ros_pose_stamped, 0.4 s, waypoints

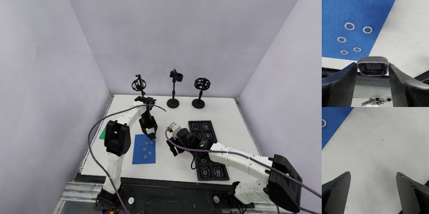R 253 -22 119, 54 46 -70, 64 -76 0, 63. L 348 126 92, -12 -8 -99, 33 -94 3, 44. Camera -77 43 832, 66 2 -75, 0 -100 -3
right_pose: {position: {x: 0.2534, y: -0.0222, z: 0.1190}, orientation: {x: -0.867, y: -0.317, z: -0.361, w: 0.133}}
right_gripper: {position: 0.0632}
left_pose: {position: {x: 0.3480, y: 0.1261, z: 0.0917}, orientation: {x: 0.984, y: 0.166, z: -0.065, w: 0.029}}
left_gripper: {position: 0.0436}

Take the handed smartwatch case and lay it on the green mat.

right_pose: {position: {x: 0.2492, y: -0.0613, z: 0.1178}, orientation: {x: -0.874, y: -0.312, z: -0.351, w: 0.123}}
right_gripper: {position: 0.0642}
left_pose: {position: {x: 0.3764, y: 0.2533, z: 0.0766}, orientation: {x: 0.982, y: -0.173, z: -0.076, w: -0.011}}
left_gripper: {position: 0.0000}
